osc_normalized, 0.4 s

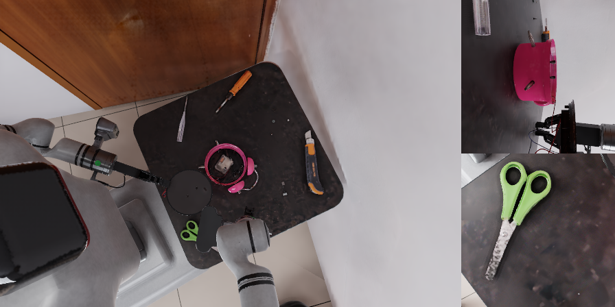R 285 -141 15, 6 2 -100, 67 74 6, 12. L 154 52 96, 64 -74 -23, 15 -17 97, 2. Camera 266 -95 922, 9 16 -98, 86 -51 -1

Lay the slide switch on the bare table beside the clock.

[-0.002, -0.002, 0.006, -0.001, 0.000, -0.010, 0.17, 0.000, 0.000, 0.000, 0.000, 0.000, 0.000, 1.00]
